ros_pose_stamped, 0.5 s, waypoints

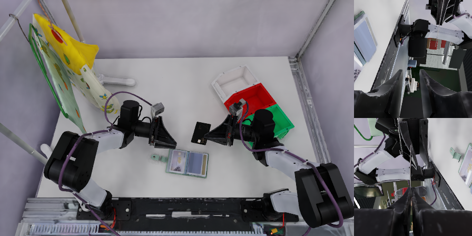R 229 -78 176, 26 96 -13, -4 -12 -99, 1. L 214 46 137, -10 -98 -16, -4 -16 99, 25. Camera -134 2 972, 48 3 -88, 1 -100 -3
right_pose: {position: {x: 0.2294, y: -0.0781, z: 0.1757}, orientation: {x: -0.743, y: 0.103, z: -0.084, w: 0.656}}
right_gripper: {position: 0.0005}
left_pose: {position: {x: 0.2143, y: 0.0462, z: 0.1370}, orientation: {x: 0.761, y: -0.050, z: -0.026, w: 0.646}}
left_gripper: {position: 0.0251}

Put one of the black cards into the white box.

right_pose: {position: {x: 0.3741, y: -0.1398, z: 0.1902}, orientation: {x: -0.855, y: 0.261, z: -0.165, w: 0.418}}
right_gripper: {position: 0.0000}
left_pose: {position: {x: 0.2216, y: 0.0819, z: 0.0723}, orientation: {x: 0.924, y: -0.071, z: -0.028, w: 0.374}}
left_gripper: {position: 0.0260}
